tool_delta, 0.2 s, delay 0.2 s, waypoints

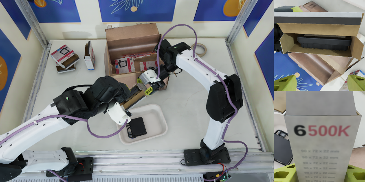R 17 735 443, -73 59 -35, -58 -27 77, 37. L -68 654 366, 38 71 60, -71 63 -30, 51. Camera 942, -1 86 51, 100 1 0

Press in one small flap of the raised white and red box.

R501505500499502499489 L505492503503502499499
